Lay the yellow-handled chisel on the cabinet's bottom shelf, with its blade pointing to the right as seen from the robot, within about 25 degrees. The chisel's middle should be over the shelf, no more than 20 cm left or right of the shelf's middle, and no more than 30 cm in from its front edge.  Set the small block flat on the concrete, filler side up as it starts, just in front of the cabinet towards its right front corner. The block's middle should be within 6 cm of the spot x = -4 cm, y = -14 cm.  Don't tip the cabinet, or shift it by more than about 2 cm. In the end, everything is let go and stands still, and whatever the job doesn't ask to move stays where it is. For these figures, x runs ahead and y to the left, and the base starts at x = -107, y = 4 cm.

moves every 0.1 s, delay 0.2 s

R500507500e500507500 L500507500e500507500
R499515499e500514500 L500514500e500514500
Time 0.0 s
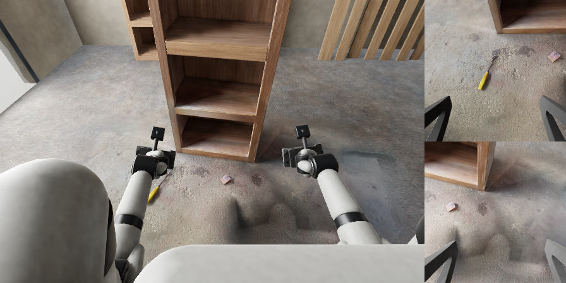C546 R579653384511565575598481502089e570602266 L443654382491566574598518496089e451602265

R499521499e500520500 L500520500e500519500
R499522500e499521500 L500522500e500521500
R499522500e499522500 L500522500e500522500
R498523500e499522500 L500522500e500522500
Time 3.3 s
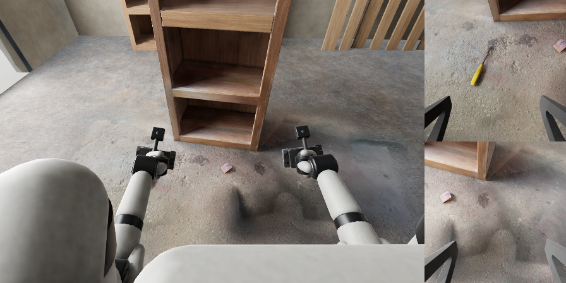C546 R579653384511565575598481502089e570601266 L443654382491566574598518496089e451601265

R499504500e500505500 L500505500e500505500
R499504500e500505500 L501505500e499505500
R499505499e500505500 L501504500e499505500
R499504499e500505500 Le499505500
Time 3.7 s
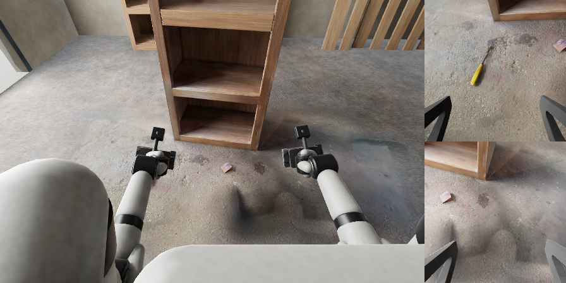C546 R579653384511565575598481502089e570601266 L443655382491566574598518496089e451601265

R499503500e500505500 Le499505500
R499502500e500505500 Le499505500
R499502500e501505500 Le499505500
R500502500
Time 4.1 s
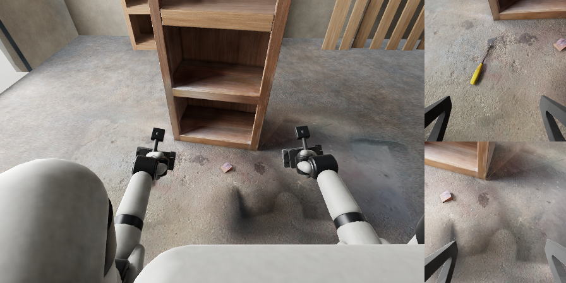C546 R579654384511565575598481502089e569601266 L443655382491566574598518496089e451601265

R500502500
R500502500
hold
hold
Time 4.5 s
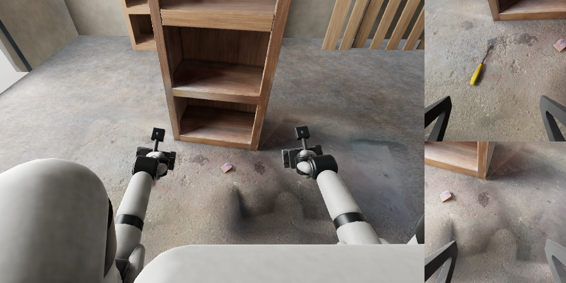C546 R579654384511565575598481502089e569602266 L443655382491566574598518496089e451602265

R499508500e500508500 L500508500e500508500
R499515500e500515500 L500515500e500515500
R500520500e500520500 L500520500e500520500
R499522500e500522500 L500521500e500522500
R499522500e500522500 L500522500e500522500
R499522500e500522500 L500522500e500522500
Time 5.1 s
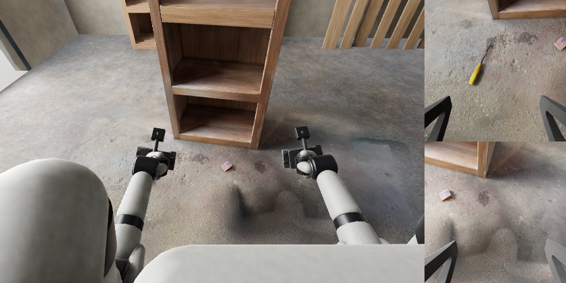C546 R579654384511565575598481502089e569601266 L443655382491566574598518496089e451601265

R499522500e500522500 L499521500e500522500
R499522500e500522500 L500521500e500522500
R500522500e500522500 L500521500e500521500
R500521500e500522500 L500522500e500521500
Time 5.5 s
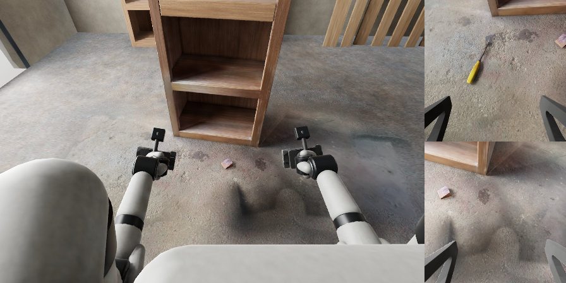C546 R579654384511565575598481502089e569601266 L444655382491566574598518496089e451601265

R499522500e500522500 L499521500e500522500
R499522500e500522500 L499521500e500522500
R500522500e500522500 L500522500e500522500
R500521500e500522500 L500521500e500522500
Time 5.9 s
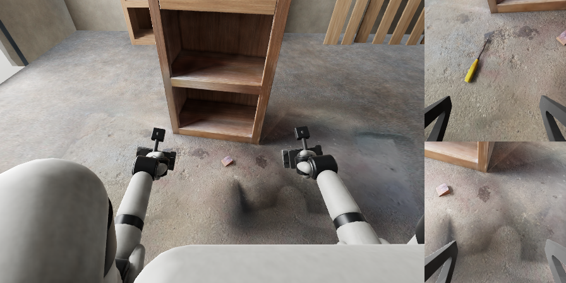C546 R579654384511565575598481502089e569601266 L444655382491566574598518496089e451601265

R500521500e500522500 L500521500e500522500
R500521500e500522500 L500522500e500522500
R500521501e500521500 L500522500e500522500
R500521501e500522500 L500521500e500522500
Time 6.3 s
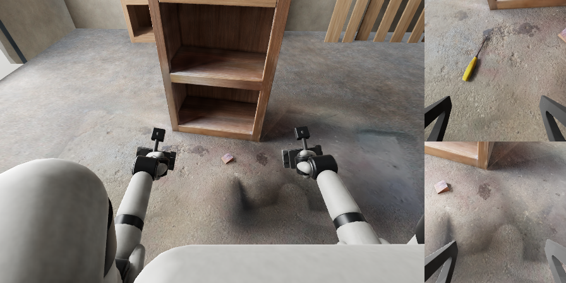C546 R579654384511565575598481502089e569601266 L444655382491566574598518496089e451601265

R500521500e500522500 L499521500e500522500
R499522500e500522500 L499521500e500521500
R500521500e500522500 L499522500e500521500
R500521500e500522500 L500521500e500522500
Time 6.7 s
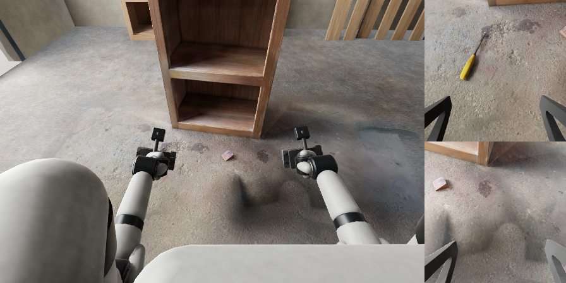C546 R579654384511565575598481502089e569601266 L444655382491566574598518496089e451601265

R499522500e500522500 L500521500e500522500
R500521500e500522500 L500521500e500522500
R500521500e500522500 L500522500e500522500
R500521501e500522500 L500521500e500522500
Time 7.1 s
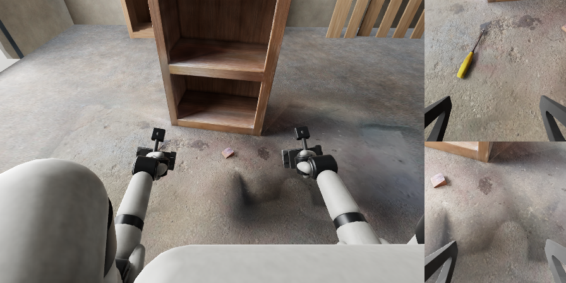C546 R579654384511565575598481502089e569601266 L444655382491566574598518496089e451601265

R500521501e500522500 L499521500e500522500
R500521500e500522500 L499522500e500521500
R500522500e500522500 L500522500e500521500
R500521500e500522500 L500521500e500522500
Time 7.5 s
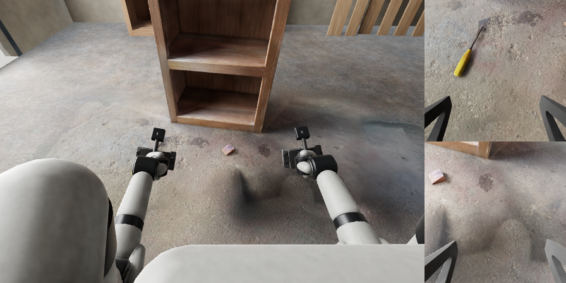C546 R579654384511565575598481502089e569601266 L444655382491566574598518496089e451601265

R500522500e500522500 L499521500e500522500
R500521500e500522500 L499521500e500522500
R500521500e500522500 L500522500e500522500
R500521500e500522500 L499522500e500522500
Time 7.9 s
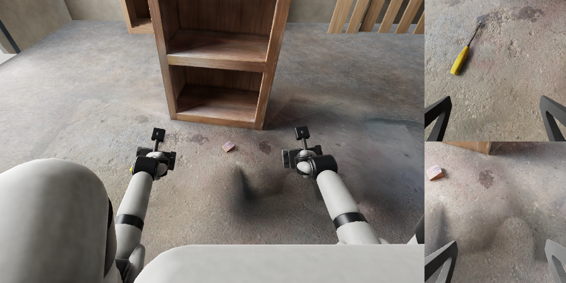C546 R579654384511565575598481502089e569601266 L444655382491566574598518496089e451601265

R500521501e500522500 L500521500e500522500
R500521501e500521500 L499521500e499522500
R500521500e500521500 L499522500e499521500
R500522500e500522500 L499522500e500521500
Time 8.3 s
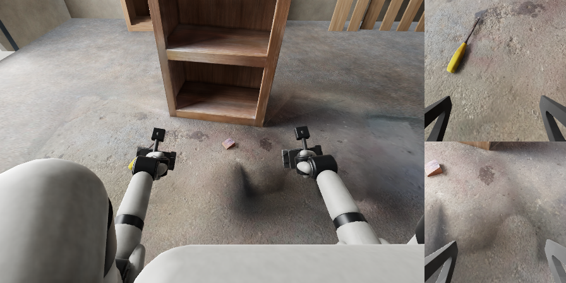C546 R579654384511565575598481502089e569601266 L444655382491566574598518496089e451601265

R500521500e500522500 L499522500e500522500
R500521500e500522500 L500522500e500522500
R500521500e500522500 L500521500e500522500
R500522500e500522500 L499521500e500522500
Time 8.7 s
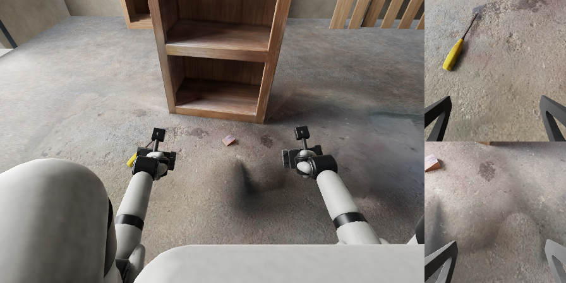C546 R579654384511565575598481502089e569601266 L444655382491566574598518496089e451601265

R500522500e500522500 L499521500e499522500
R500522500e500522500 L499522500e499522500
R500521500e500521500 L499522500e500522500
R500521500e500521500 L499521500e500522500
